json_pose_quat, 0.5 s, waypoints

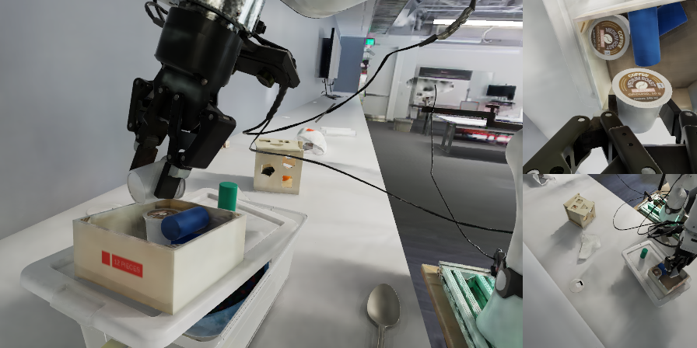R 546 322 228, 27 19 -95, -90 40 -17, 45. Camera 354 611 341, 24 -93 -29, -96 -27 7
{"arm": {"position": [0.546, 0.322, 0.228], "rotation": [0.165, -0.546, 0.821, 0.004], "gripper": 0.045}}

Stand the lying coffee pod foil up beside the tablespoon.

{"arm": {"position": [0.514, 0.279, 0.236], "rotation": [0.054, -0.346, 0.933, 0.080], "gripper": 0.005}}
